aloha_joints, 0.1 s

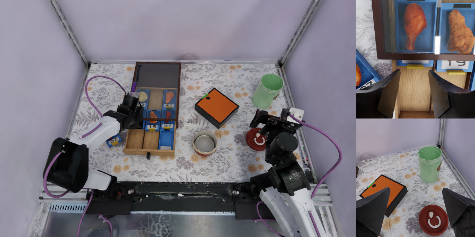R joints 17 18 32 -17 30 7, 226 -318 291, 98 -22 -3, -22 -97 -10, 87. L joints -20 80 45 -22 -10 -16, 299 225 78, 56 0 -83, -2 -100 -1, 47. Camera -174 -3 966, 49 3 -87, 1 -100 -2
[-0.350, 1.400, 0.778, -0.392, -0.169, -0.277, 0.55, 0.304, 0.314, 0.562, -0.292, 0.530, 0.127, 1.00]

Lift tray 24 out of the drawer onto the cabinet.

[-0.351, 1.421, 0.751, -0.341, -0.170, -0.280, 0.55, 0.304, 0.314, 0.562, -0.292, 0.530, 0.127, 1.00]
